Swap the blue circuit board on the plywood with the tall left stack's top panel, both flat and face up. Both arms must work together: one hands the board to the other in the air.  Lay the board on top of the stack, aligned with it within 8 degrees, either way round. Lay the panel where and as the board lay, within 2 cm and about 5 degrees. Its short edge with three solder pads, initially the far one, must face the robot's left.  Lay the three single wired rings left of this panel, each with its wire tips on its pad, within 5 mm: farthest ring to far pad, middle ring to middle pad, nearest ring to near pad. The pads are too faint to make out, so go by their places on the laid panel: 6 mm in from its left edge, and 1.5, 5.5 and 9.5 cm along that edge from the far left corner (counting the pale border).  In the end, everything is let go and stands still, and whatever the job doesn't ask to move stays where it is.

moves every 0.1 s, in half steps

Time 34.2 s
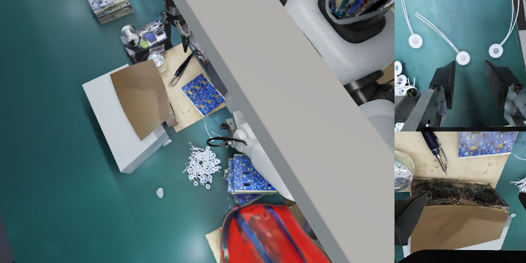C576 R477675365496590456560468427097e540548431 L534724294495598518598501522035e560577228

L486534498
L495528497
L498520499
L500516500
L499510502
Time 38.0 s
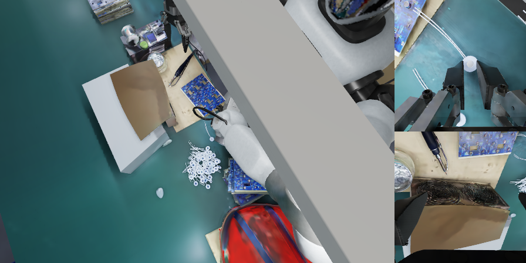C576 R477675365496590456560468427097e540548431 L526730309501596526593508465017e545589232

hold
L500502500501500498507
L500502500501500498507
L500502500500500500506
L504502500
L505502498
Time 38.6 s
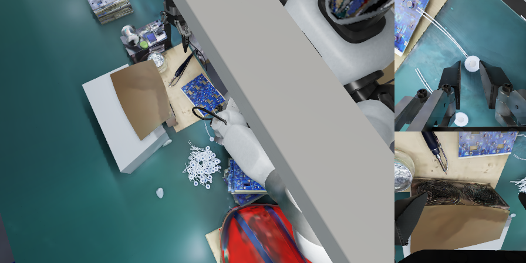C576 R477675365496590456560468427097e540548431 L526730309501596527593509465023e545589232

L505502498
L505502498
L505494498499500497509
L505484498499500497509
L493462486499504497506
L479444474499504497500e539476479
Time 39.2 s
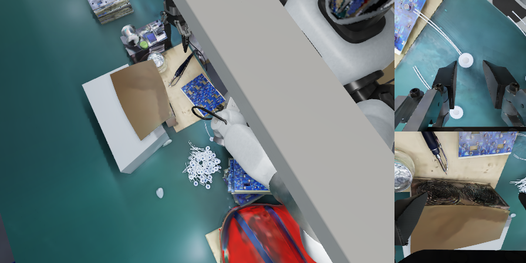C576 R477675365496590456560468427097e540548431 L527725306505597526593505463031e547586231

L457452451497504496500e538486476
L447468435498506495500
L449486440497502496500
L458498453496500498500
L480502477
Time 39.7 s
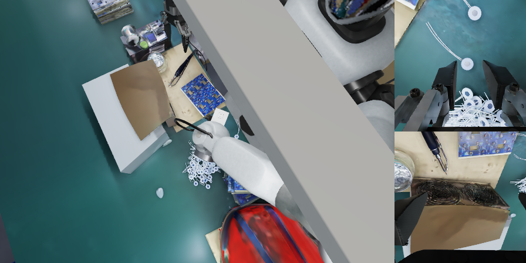C576 R477675365496590456560468427097e540548431 L518720294510597523592501460031e552584228

L490500493
hold
Le503506495
L501520498500494500500
L499540497502486501500
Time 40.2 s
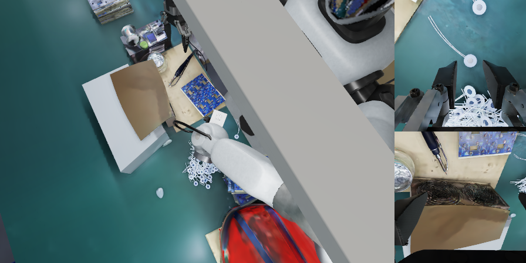C576 R477675365496590456560468427097e540548431 L517723294508597524593501463031e552586228

L503544495501492498500
L502536496
L497524501
L500516500
L498508499
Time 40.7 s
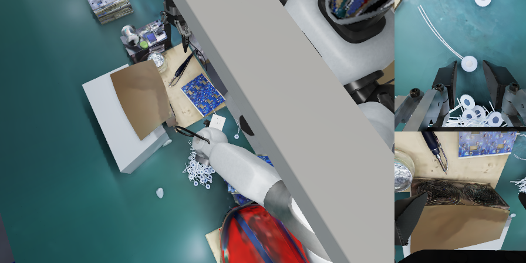C576 R477675365496590456560468427097e540548431 L518730293509597524594500465031e549591227

L498506499
L498502499500500500469e504512491
L498502499500500500469e504512491
L498502499500498500481
L498500499499500502485
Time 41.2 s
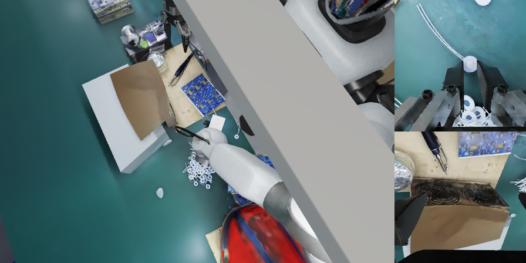C576 R477675365496590456560468427097e540548431 L518730293509597524594500465017e549593226

L498500499499500502485
L498500499500500500485
L500492500
L498484499
L498478499
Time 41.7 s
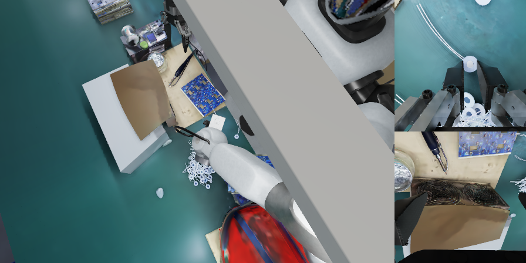C576 R477675365496590456560468427097e540548431 L517728293509597524594500465017e550592226

L499476502
L501484503
L501492503
L502496501
L501498503
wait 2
L505490522505496503490
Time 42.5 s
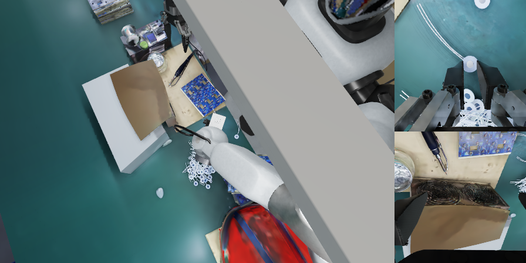C576 R477675365496590456560468427097e540548431 L517726294508597525594501466017e551591225

L509484542511490505490
L511502547513490506490
L513522544514490504490
L513526524508494502509
L506520505
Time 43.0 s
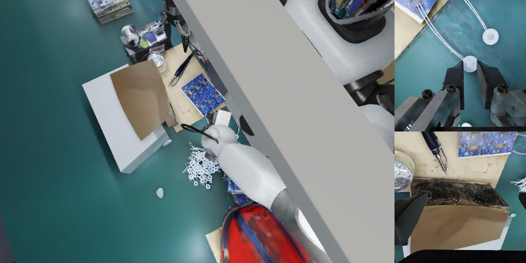C576 R477675365496590456560468427097e540548431 L519728303502594534596508473017e552595222

L500512500
L498510499
L498506499
L499504497
hold
hold
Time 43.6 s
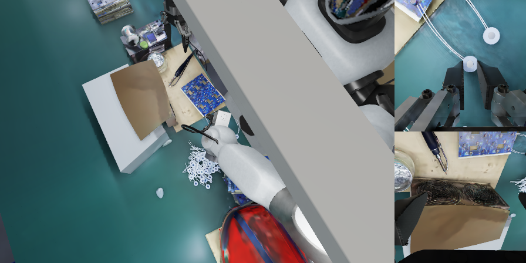C576 R477675365496590456560468427097e540548431 L519730303502594534596508474017e552596222

L500502500500500500514
L500502500500500500507
hold
hold
hold
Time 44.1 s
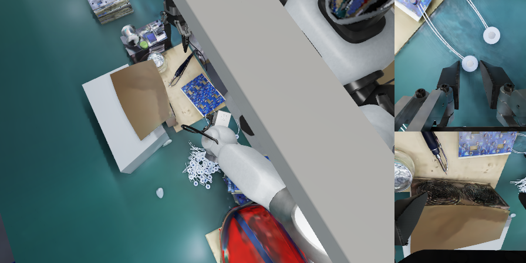C576 R477675365496590456560468427097e540548431 L519730303502594534596508474024e552596222

hold
L500492500500500500507
L500482500500500500507
L513464495498514499505
L528454493496528500500
L555458486493542501500
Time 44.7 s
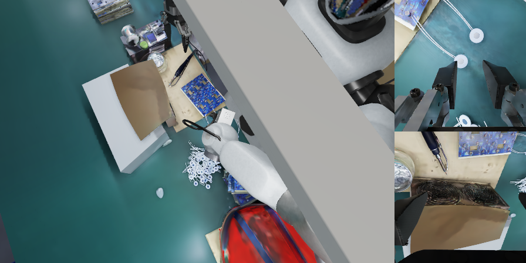C576 R477675365496590456560468427097e540548431 L523723301507595530591507460031e554590223

L586466483490554498500
L591480481490550498500
L580488485492544498500
L565498489495532497500
L545502493496522498500
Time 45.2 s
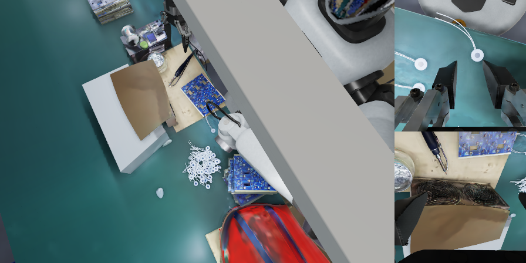C576 R477675365496590456560468427097e540548431 L541720295517597519570502428031e557582226

L524502496498510499500
L509500500
hold
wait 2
L502520496498494499500
L503542495498488499500
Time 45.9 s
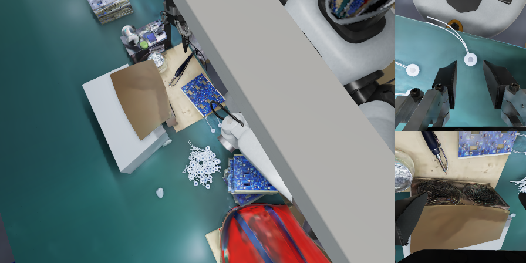C576 R477675365496590456560468427097e540548431 L543722294517597518570501428031e556583226

L504546495501492498500
L504538497
L500524500
L500516500
L498510499
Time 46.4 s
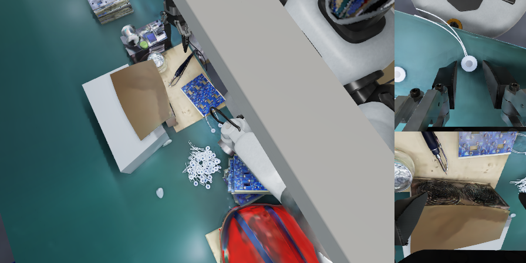C576 R477675365496590456560468427097e540548431 L543729294517597519571501430031e552588226

L498508499
L498504499500500500470
L498502499500500500469
L497502501500500500481
L497502501500500500485
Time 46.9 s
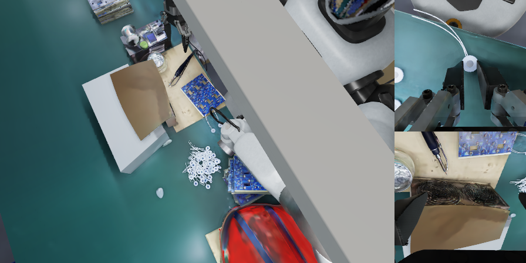C576 R477675365496590456560468427097e540548431 L543730294518597519571501430017e552589226

L497502501500500500485
L497502501500500500485
L497494501
L497486501
L499478502e515492492
L501476503e518492491
L499486502
L499496502
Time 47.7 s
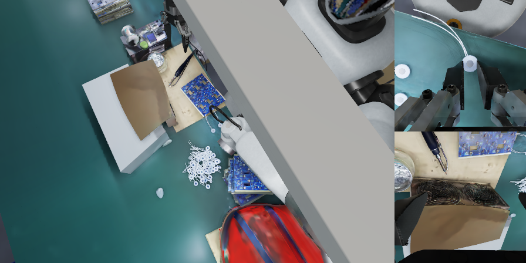C576 R477675365496590456560468427097e540548431 L543726294517597518571501430017e554587225

hold
hold
L492492523504488502490
L482486542506476501490
L471490566510466502490
L461498581512458503490
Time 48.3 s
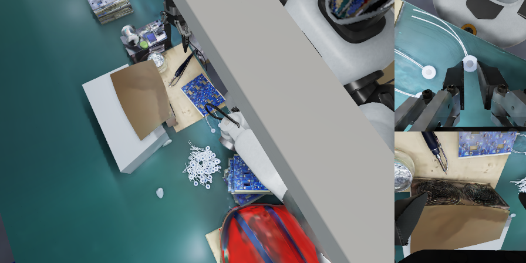C576 R477675365496590456560468427097e540548431 L539725305511596526584505446017e553590224

L469512570510464502490
L478524551508472502490
L490524526504484500509
L498518508
L498512499
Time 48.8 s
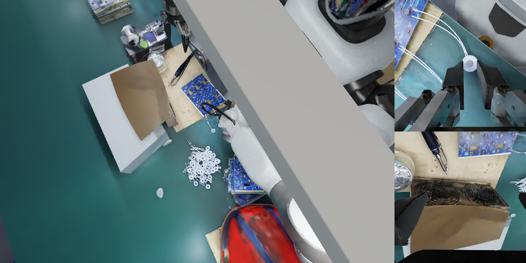C576 R477675365496590456560468427097e540548431 L535729315506594532592508461017e549598224

L499510497
L498506499
hold
hold
hold
L500500500500500500514
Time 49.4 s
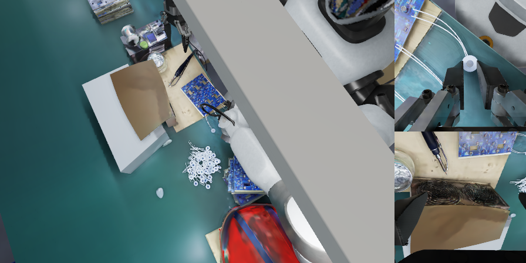C576 R477675365496590456560468427097e540548431 L535730315506594532592508462019e548599224

L500500500500500500507
hold
hold
hold
hold
L500492500500500500507
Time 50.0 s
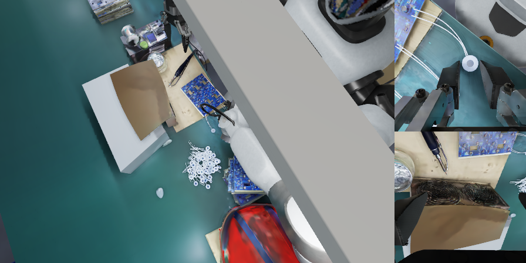C576 R477675365496590456560468427097e540548431 L535730314506594532592508462025e548598224

L500482500500500500507
L497458501498506499520
L496442500496512500517
L483420494493516501536
L478406490492520498528
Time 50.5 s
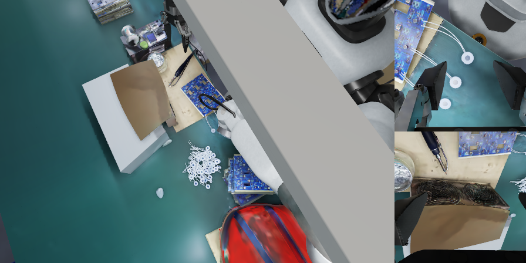C576 R477675365496590456560468427097e540548431 L535719313510595528589504454054e551590226

L462412486493518501536
L458426482493516501523
L466448484494510499522
L469462490496506500512e505492503
L485482495500504500506e502504496
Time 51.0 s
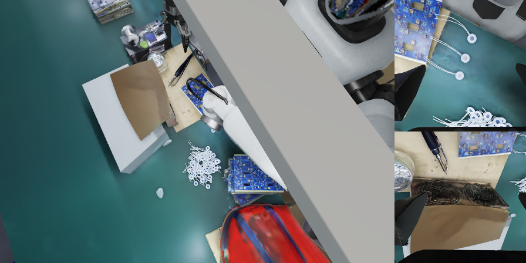C576 R477675365496590456560468427097e540548431 L527701308514597521582500443097e554579230

L490494502
hold
hold
hold
hold
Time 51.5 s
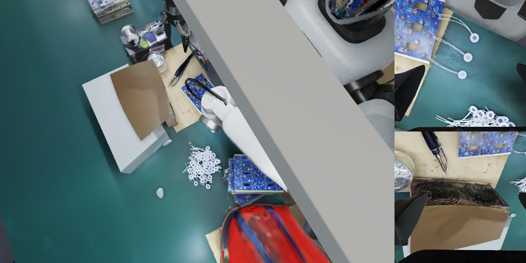C576 R477675365496590456560468427097e540548431 L527701308514597521582501443098e555580229

hold
hold
hold
hold
hold
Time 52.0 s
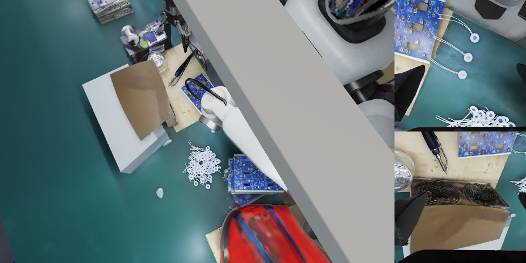C576 R477675365496590456560468427097e540548431 L526701308514597521582501443098e555580229

hold
hold
hold
hold
hold
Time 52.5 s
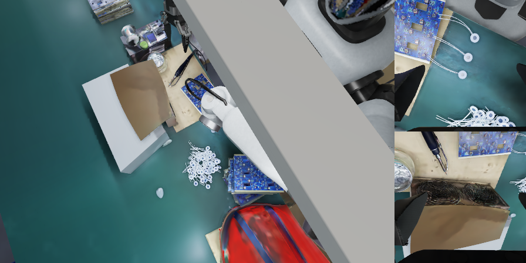C576 R477675365496590456560468427097e540548431 L526701308514597521582501443098e555580229

done
